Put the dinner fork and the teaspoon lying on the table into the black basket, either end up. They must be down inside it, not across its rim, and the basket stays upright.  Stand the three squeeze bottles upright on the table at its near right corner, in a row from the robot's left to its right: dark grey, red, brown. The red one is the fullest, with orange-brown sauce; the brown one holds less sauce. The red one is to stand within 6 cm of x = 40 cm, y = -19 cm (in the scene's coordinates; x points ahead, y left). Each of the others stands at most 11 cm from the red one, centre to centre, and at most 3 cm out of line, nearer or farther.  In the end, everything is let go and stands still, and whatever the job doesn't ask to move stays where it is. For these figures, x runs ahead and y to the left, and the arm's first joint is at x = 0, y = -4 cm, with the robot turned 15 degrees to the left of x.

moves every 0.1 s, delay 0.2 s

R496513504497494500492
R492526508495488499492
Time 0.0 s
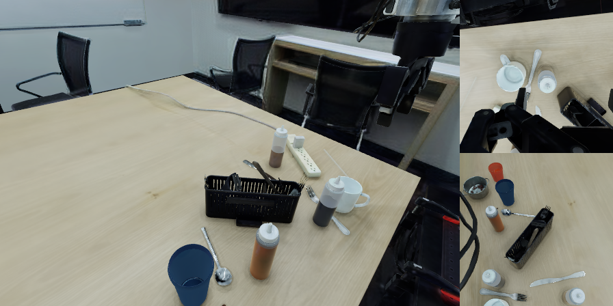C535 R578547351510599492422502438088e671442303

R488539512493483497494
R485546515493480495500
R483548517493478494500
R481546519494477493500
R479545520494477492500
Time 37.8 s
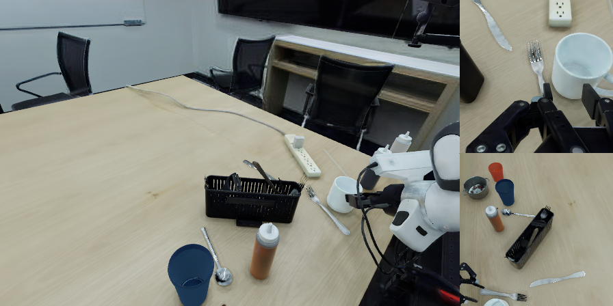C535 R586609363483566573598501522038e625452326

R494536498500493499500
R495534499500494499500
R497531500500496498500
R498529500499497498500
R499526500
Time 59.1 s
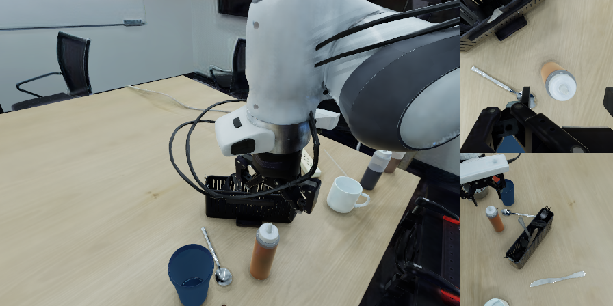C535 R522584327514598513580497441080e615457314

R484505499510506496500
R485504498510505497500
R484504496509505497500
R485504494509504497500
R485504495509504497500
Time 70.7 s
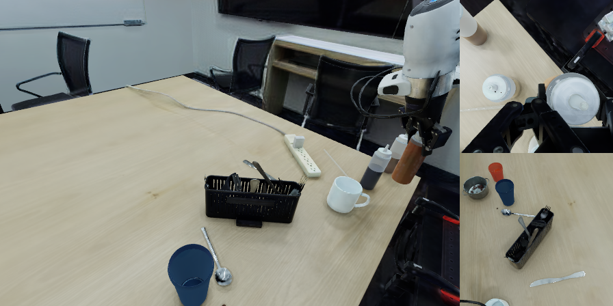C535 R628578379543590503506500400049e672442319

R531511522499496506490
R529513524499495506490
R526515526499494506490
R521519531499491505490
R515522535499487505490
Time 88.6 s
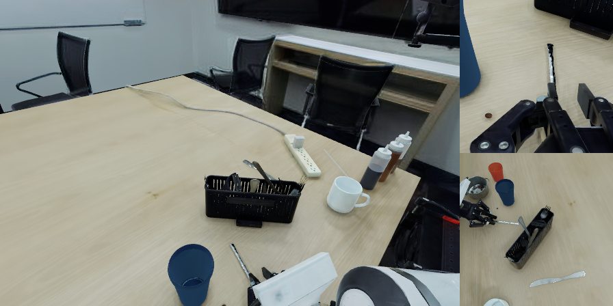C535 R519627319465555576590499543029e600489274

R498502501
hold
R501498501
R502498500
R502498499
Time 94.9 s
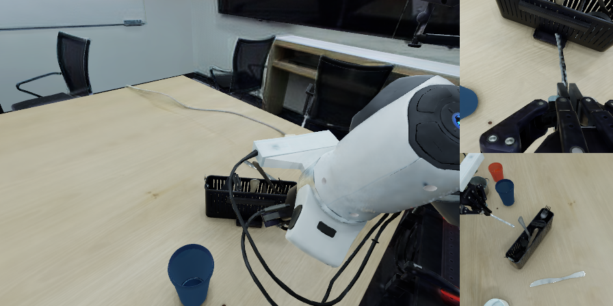C535 R528592330488589544596499528008e620454308

R513463524479500496491
R511464526479500495491
R509464528479499495491
R503466529478498494491
R495467530477498494491
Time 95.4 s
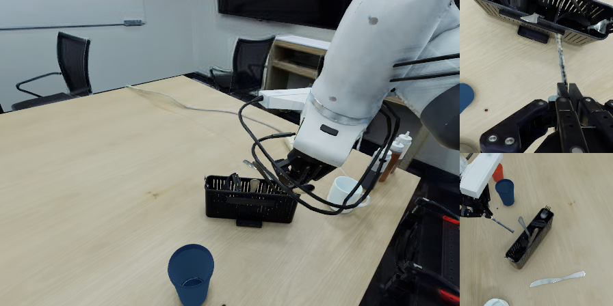C535 R534579340495598521597499525008e632447316

R483470531477497495491
R473473531477496495491
R472483522483496497491
R467489521484496497491
R467493518485496497491
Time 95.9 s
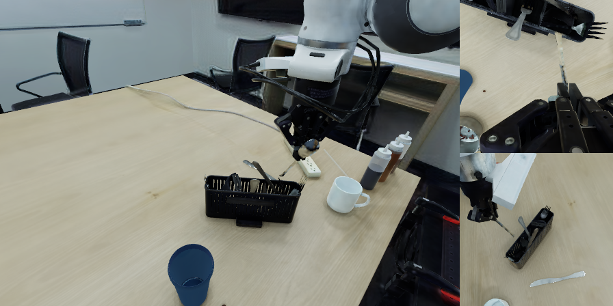C535 R537567352503600496597499526008e635447321

R467494518485496497491
R470495515488497498491
R472488519487497498491
R473480522484497497491
R476482519486498499491
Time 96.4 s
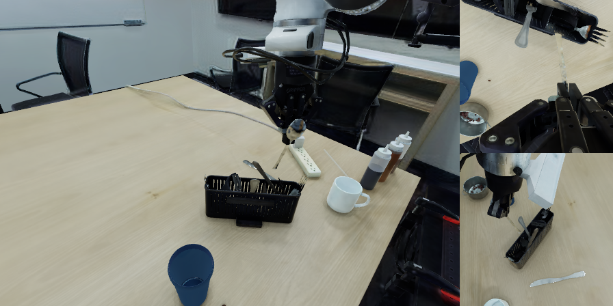C535 R532563358508598482596497528008e627450325

R477489515490498501491
R480498507494498502491
R482502500495498502491
R484502498495498502491
R484501498495498502491
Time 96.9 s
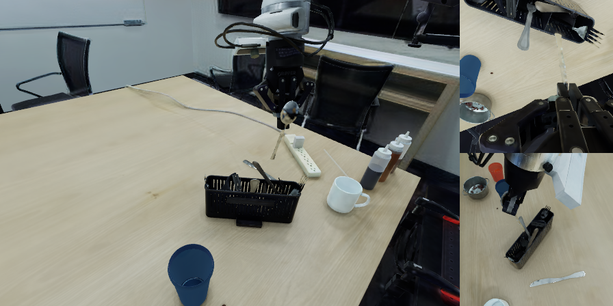C535 R530558364511596474596497529008e622454329

R486500501497498502491
R489499503
R494498503
R498498502
R501498501
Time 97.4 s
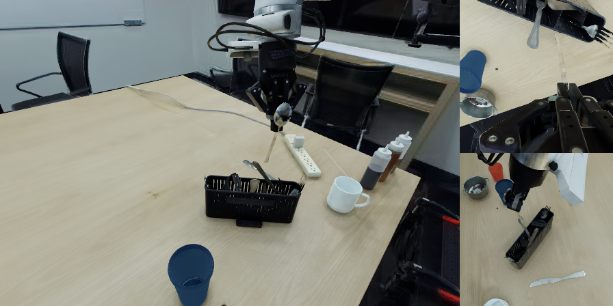C535 R526559363510595471595499531008e619456330

R502499500
R502499499
R502499499
R502499499
R502499499
R502499499
R502499499
R502499499
R502499499
R502499499
R502500499
R502500499
R502501499
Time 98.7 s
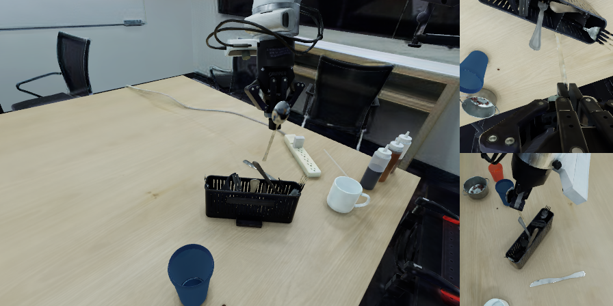C535 R525559363510595471595500531008e619456331

R502501499
hold
hold
hold
hold
hold
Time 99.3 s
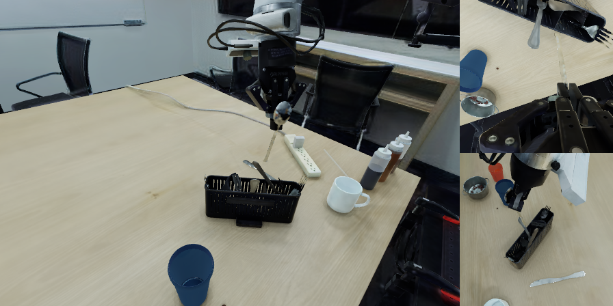C535 R526559363510595470595500531008e619456330

hold
R498512501
R498523501
R497533501
R496540502
R494543503
R493544503
R492543504
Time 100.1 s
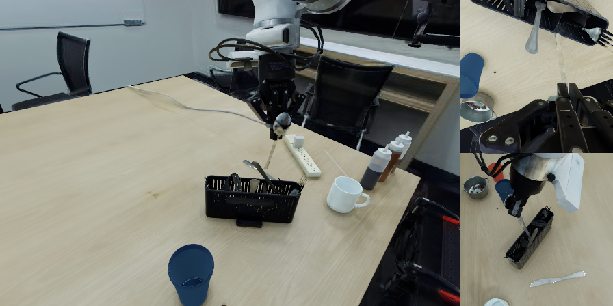C535 R527566362511595471595499530008e618457331

R492543503
R493545504
R494549504
R495549504
R495545504
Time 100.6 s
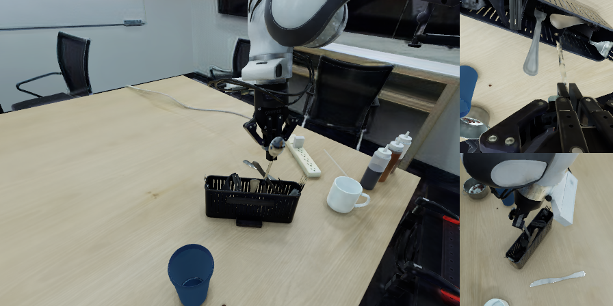C535 R526580362511595472595498531008e613461332

R495539504
R494527503
R494522503
R495519503
R495518503
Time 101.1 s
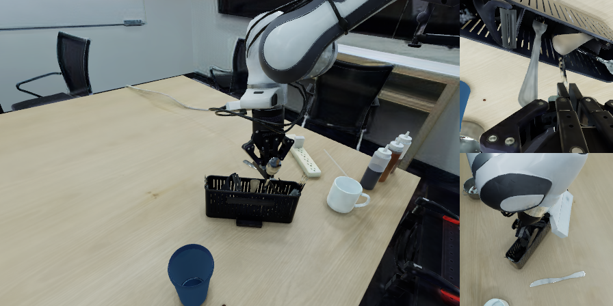C535 R527594363511595472595498531008e609466334

R495518503e494510512
R496518502e495510512
R496518503
R498518506
R498517506
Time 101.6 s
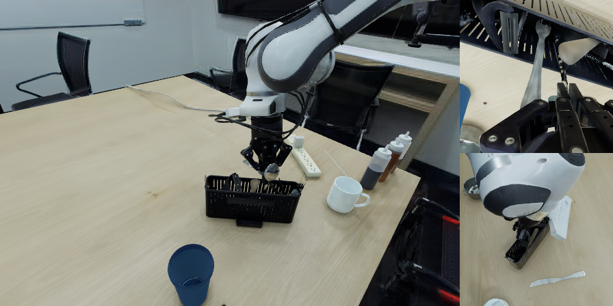C535 R526598362510595470595499530008e607468336

R498514505
R497511505
R497509505
R497507505
R497507506
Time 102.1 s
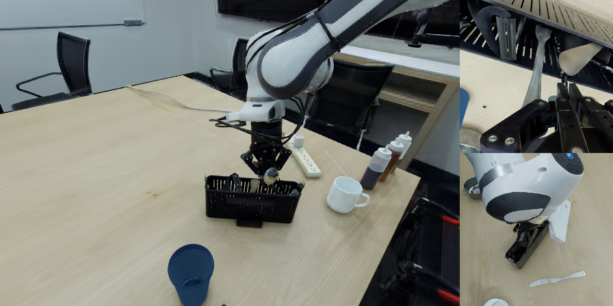C535 R527601362510595470596499529008e607469337

R497507506
R498507505
R498505504
R498503503
R498501502
R498500501
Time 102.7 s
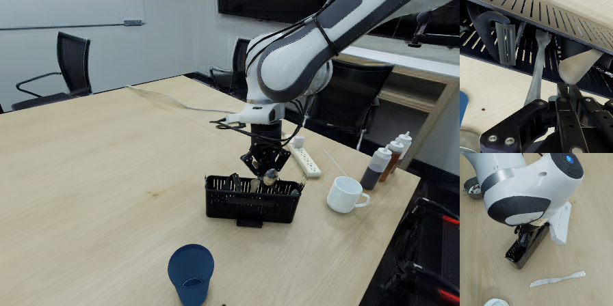C535 R527602363510595470595500530008e606470338

R498499500
hold
hold
hold
hold
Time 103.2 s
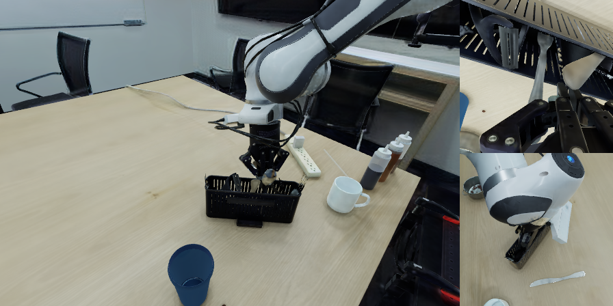C535 R526603364509595471595500531008e606470338

hold
R501499499499501499514
R501499499499501499512
R501499499499501499512
hold
hold
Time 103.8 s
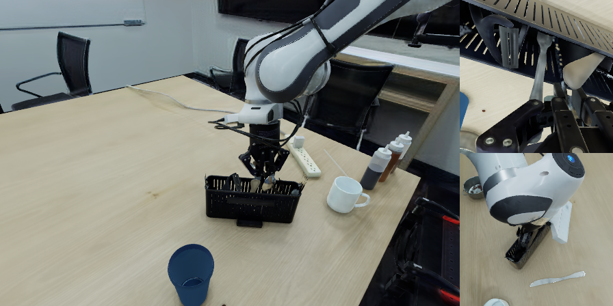C535 R526603364510595471595500531018e606470338

hold
hold
hold
R498478505
R497456509
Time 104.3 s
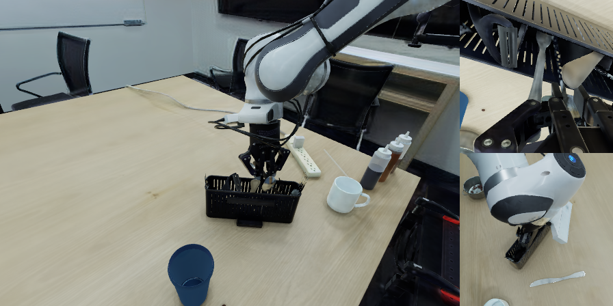C535 R526602364510595470595500531021e606470338

R495436514
R497423517
R501440514
R504463508
R506486503
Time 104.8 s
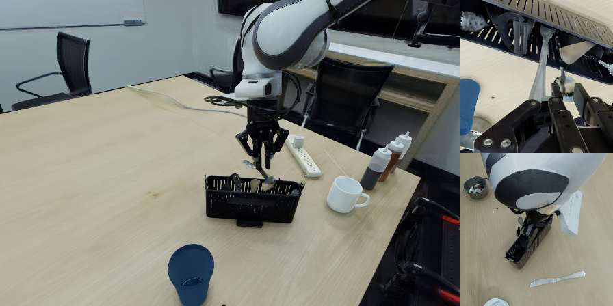C535 R523587367510594469595500530021e609467338

R506499500
R505502500
R504502499
R502501499
hold
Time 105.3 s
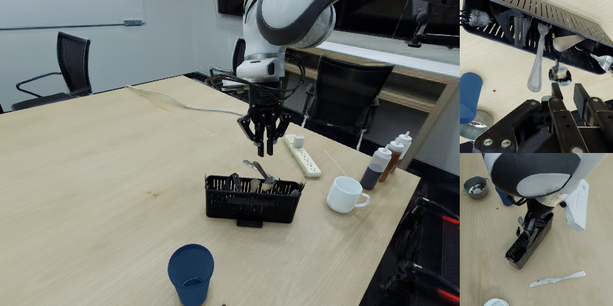C535 R524580369510595469595500530021e612464338

hold
hold
R500498501
R500498501
hold
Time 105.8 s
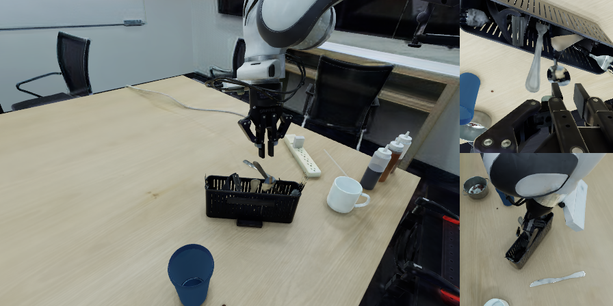C535 R524581368511595470595499530020e611464337

hold
hold
hold
hold
hold
hold
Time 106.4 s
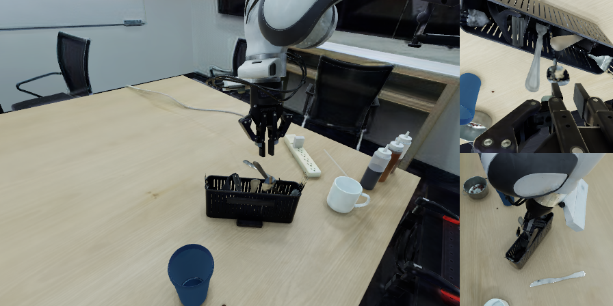C535 R524580369510595470595499530020e612464337

hold
hold
hold
hold
hold
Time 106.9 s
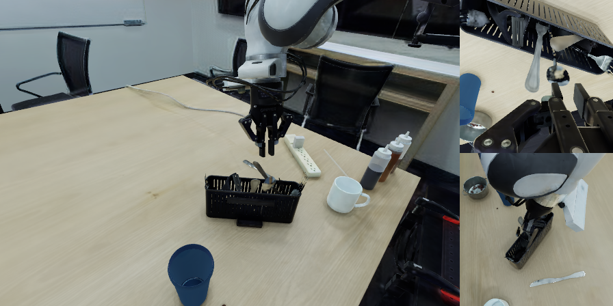C535 R525580369510595470595499530020e612464337

hold
hold
hold
hold
hold
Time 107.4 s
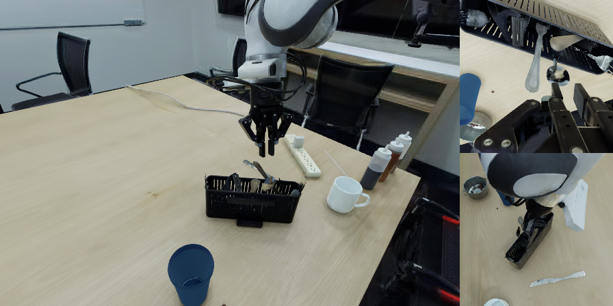C535 R525580369510595470595499530020e612464337

done
